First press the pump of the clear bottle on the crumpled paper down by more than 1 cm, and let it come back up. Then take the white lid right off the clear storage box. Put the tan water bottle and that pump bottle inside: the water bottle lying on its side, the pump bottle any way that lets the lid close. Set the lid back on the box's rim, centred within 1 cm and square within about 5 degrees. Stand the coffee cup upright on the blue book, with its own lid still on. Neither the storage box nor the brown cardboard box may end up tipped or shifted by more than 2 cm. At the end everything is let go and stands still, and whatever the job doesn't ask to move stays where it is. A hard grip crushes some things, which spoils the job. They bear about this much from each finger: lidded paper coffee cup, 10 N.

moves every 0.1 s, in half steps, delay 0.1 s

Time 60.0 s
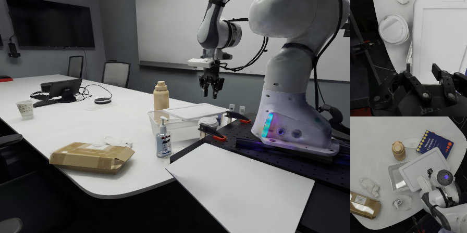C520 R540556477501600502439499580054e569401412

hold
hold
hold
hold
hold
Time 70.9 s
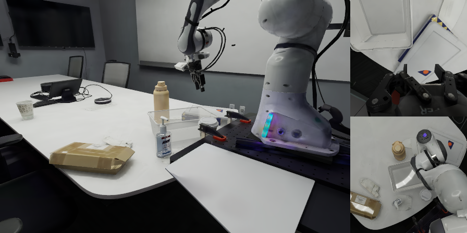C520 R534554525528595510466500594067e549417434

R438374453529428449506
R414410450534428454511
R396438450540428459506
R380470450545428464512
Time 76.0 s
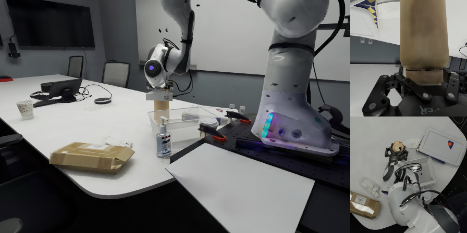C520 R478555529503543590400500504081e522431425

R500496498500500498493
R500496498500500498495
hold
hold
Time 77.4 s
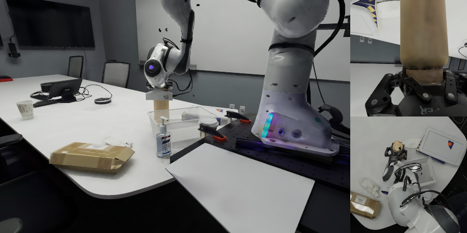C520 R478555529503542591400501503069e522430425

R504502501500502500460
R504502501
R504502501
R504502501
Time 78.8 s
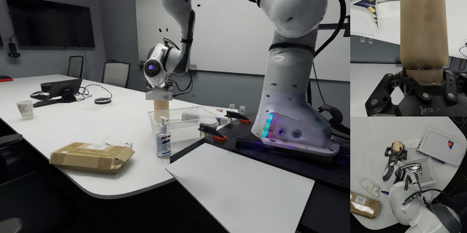C520 R479554529504543590400501504069e525428425

R500346500
R498310500e599394455
R505292495497500506490e616388445
R512286489493500505490
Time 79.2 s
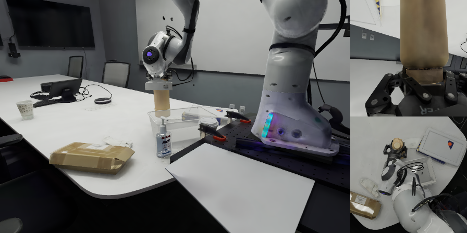C520 R478538530505542591400502505069e531421422

R529300476477506509490
R541314463462512511490
R553352453449518519490
R557380449442520525490
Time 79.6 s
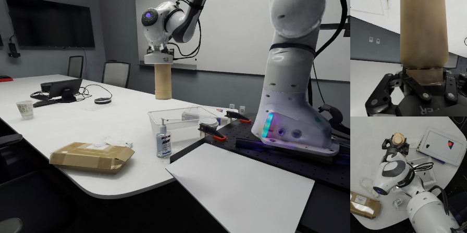C520 R483513528510554584401501512069e548408415

R560418445439524534490
R560444445436526540490
R557466449439530548490
R557476453442532553490
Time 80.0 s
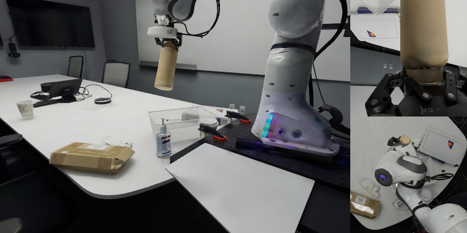C520 R494503519512581558405493529069e562401407

R558486457446536557490
R560494458449540562490
R562506458455544567490
R562514456458546569490
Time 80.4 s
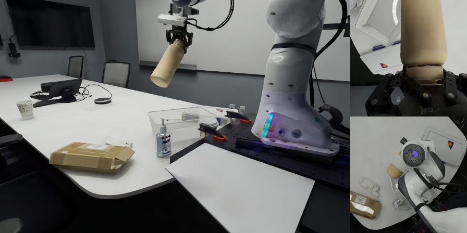C520 R504505512496596528416482552068e570399404

R562532456464550572490
R564544458468552574490
R559556464475550569490
R551560468480548562490
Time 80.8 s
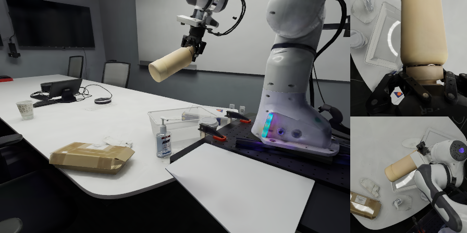C520 R516514503467594509440472575068e577398402

R531542482490538547490
R515524494495528534490
R499500510500518518490
R491484519503514510490
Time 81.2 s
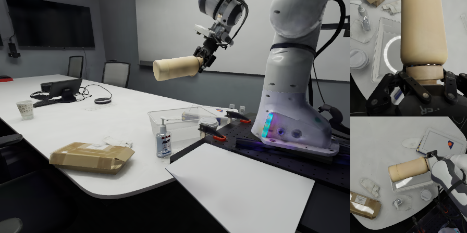C520 R523525497448585508461468586068e580399403

R488476527503510506490
R488476527503510504490
R490476527503508504490
R492476527503508504490
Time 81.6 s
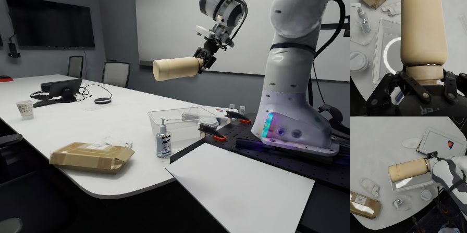C520 R523526496447584508462468587068e580399403

R493476525503508504490
R493478521501506504490
R494484511501504504490
R495492505
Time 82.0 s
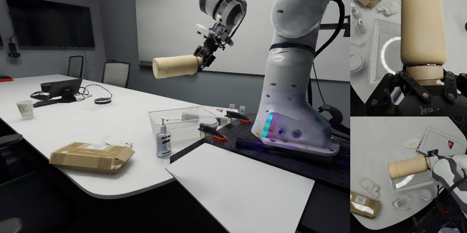C520 R522523500446583511465466587068e581399403

hold
hold
hold
hold
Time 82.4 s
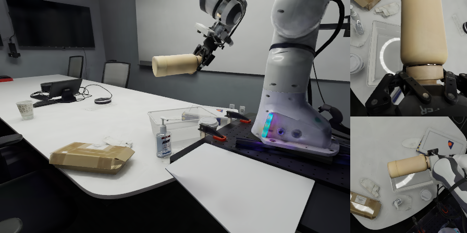C520 R522522500445583512466465587068e581399403

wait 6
R500520498500500498490
R499538496501500496490
R499582496504498488490
R500622498506496483490
R502656500507496477490
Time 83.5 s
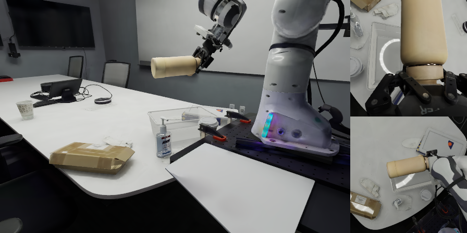C520 R520526499444582512468465588068e577399405

R505676505508494471490
R506674513508494471490
R506670519507492475490
R505660521507492481490
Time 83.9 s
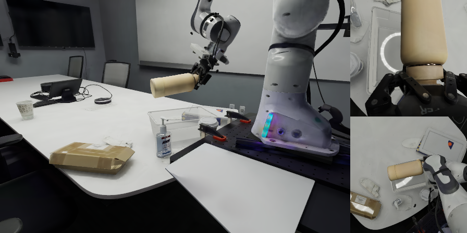C520 R519548496451586514466466587068e557404414

R509654521504494486490
R511648520503494492490
R513646520501494496490
R514628518501494496490
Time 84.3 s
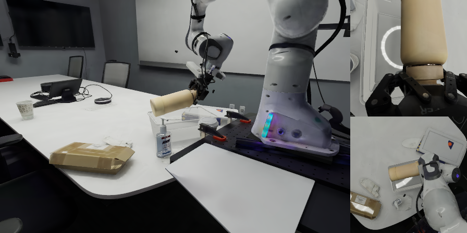C520 R518568497456588516463466587068e540416424

R512612514
R511590512
R507572507
R508560503
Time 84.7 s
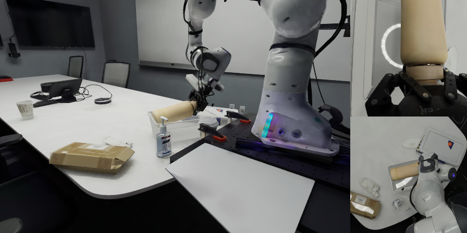C520 R519582499457589515462467586068e531426431

R510554501
R514554500500498502490e499538538
R520556501e501540540
R526562503502504498490
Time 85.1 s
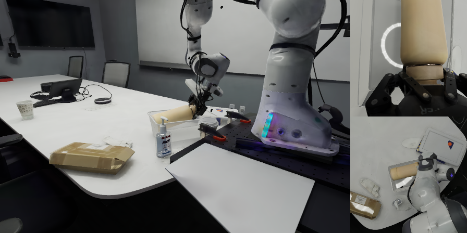C520 R518587499457589516462466586068e528431433

R530566504503506494490
R530568502506510489490
R530566500506510483490
R531560498505508478490
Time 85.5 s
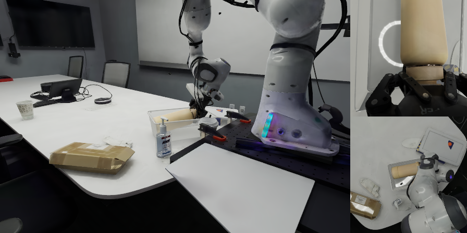C520 R520593501458589520467464588068e526436436

R531554496503506476490
R527546494503502480490
R523538491500500484490
R524534487500498488514
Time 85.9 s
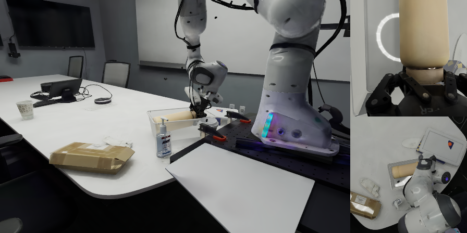C520 R521596502464590525470464588068e523439436

R526532487500496488514
R526530485497496490514
R524530485497496490508
R522528485497496490500
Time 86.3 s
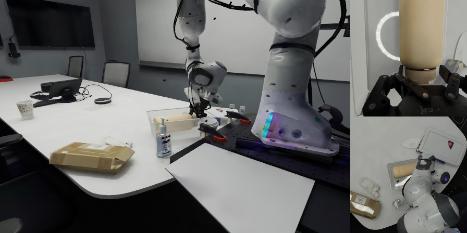C520 R521597502466591525469464588082e523440436

R518522488499496494500
R511514493
R506508497
R504504497
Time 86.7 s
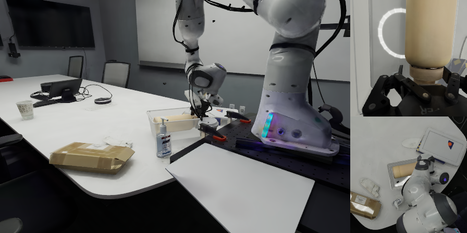C520 R523600501469592524467465588082e522442436

R504502499
R504500499
R504500499
R503500496
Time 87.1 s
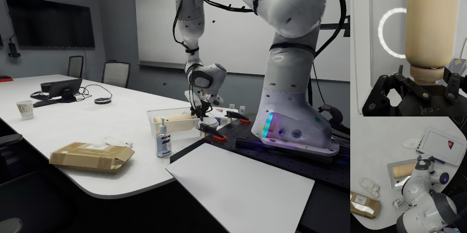C520 R523600501469592524466465588082e522443436

R503500496
hold
hold
hold
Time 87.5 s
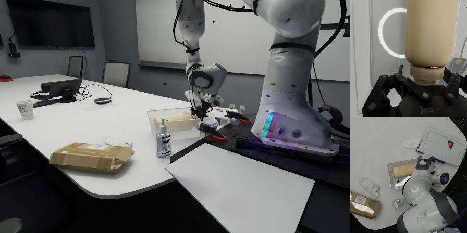C520 R524601501469592524467465588082e522442437

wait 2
R505482493
R512466489
R521434481
R529406476
R527372479
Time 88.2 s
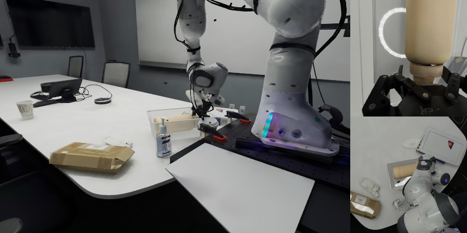C520 R526599499469592524467466588082e524440436

R517348482
R485342458490490513495
R459342432479484523495
R428380389458472539488
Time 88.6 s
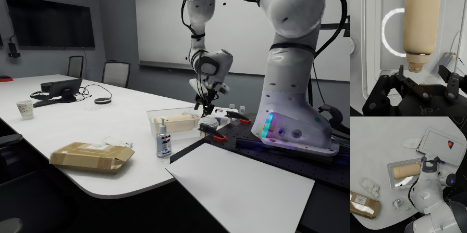C520 R528580496467592520463468587077e534425431

R410416359445462549491
R403448336434454554481
R406468328429448551487
R408478330425444545490
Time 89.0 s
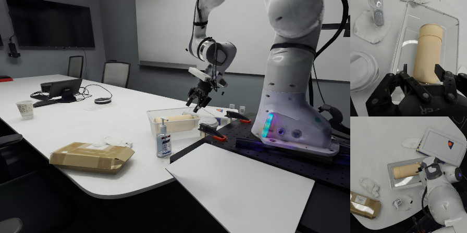C520 R515571478445583490451478584061e543416428

R407484334424440540500
R418496358429442531500e460582573
R428506377434444523500e451596576
R451514413448456513500
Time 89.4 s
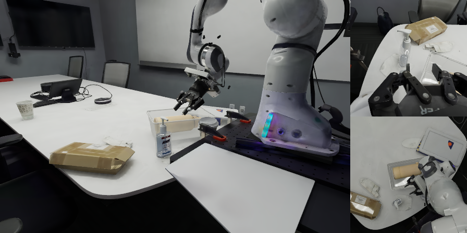C520 R500566452437557447431489572055e542421434

R468514441461466505500
R488510472474480499500
R499502490482488496500
R508496499487492492500
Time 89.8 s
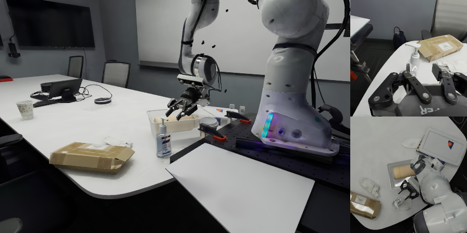C520 R494568443442542430421494561055e537430440

R512494502489494492500
R510492501489494490500
R510494499489496490500
R508498501491496493500
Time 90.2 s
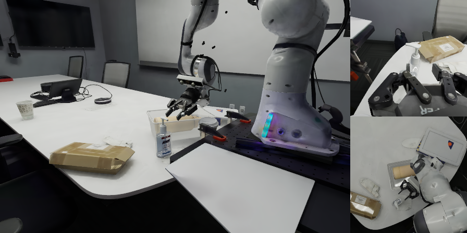C520 R494568443444541428420496560055e537431441

R504500499495498493500
R504502499
hold
hold
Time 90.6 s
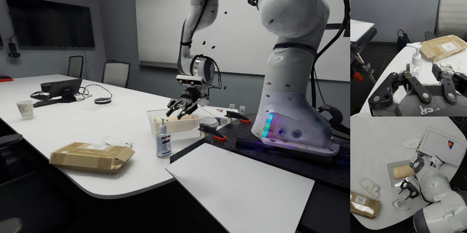C520 R495568443446541426420500559055e537432442

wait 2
R492506487
R483512476
R464526451
R449538431
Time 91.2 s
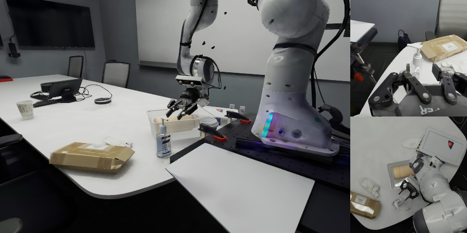C520 R494568441447540425419501558055e535433441

R445544428
R450544433
R462536451506504501500
R474528466508506503500
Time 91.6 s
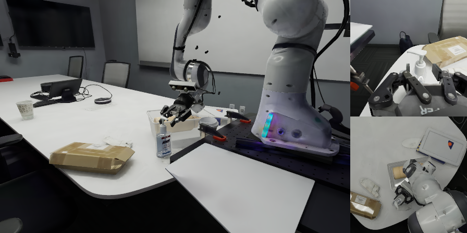C520 R487572431448539424418503557055e532435440

R484520484508506503500
R493514493508506503500
R494512497510506503460
R494510497510506503460
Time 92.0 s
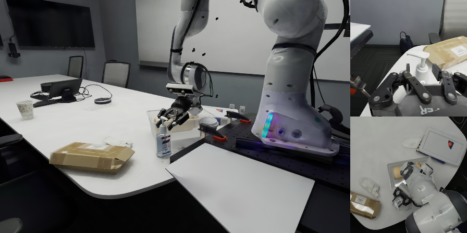C520 R485574428448538424418503557054e530436440

R494510497510506503460
R494510497508506503460
R497506496506504503467
R499504496504502501474
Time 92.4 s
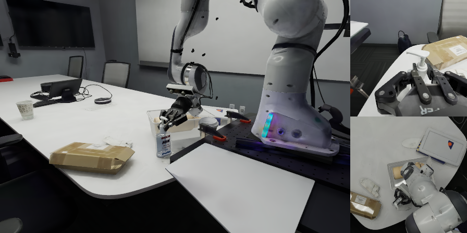C520 R484575428446539425419501559027e530436439

R498504498504500499474
R500504498504500499474
R500502500
hold
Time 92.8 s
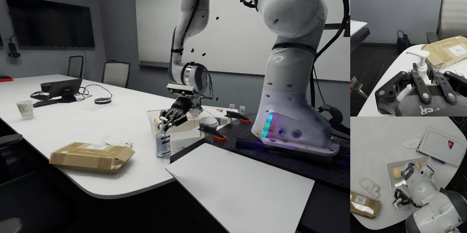C520 R484575428446540426420500559026e530435439

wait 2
R500504502
R500504502
R499486504
R501470504
R503436510507504493490
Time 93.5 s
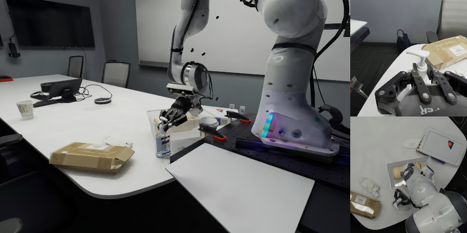C520 R484575428446541427419500559026e530434438

R506404517514508488490
R508370527521516479490
R510346532528522471490
R512332532533528464490
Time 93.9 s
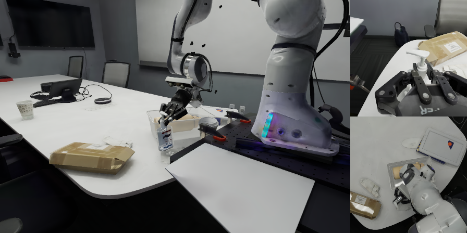C520 R485569433447553434422499562026e535424431

R519324525533528462490
R529332540534532454490
R538346560537536448490
R548398593538540441490
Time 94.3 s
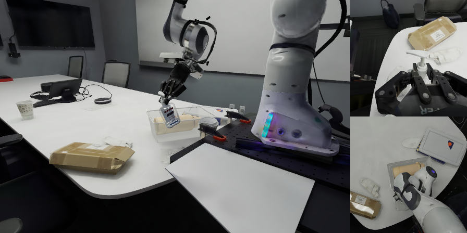C520 R486549443454577456432501573026e552405412

R553446616537542436490
R551524614533542432490
R545586603528542429490
R535620583521538432490
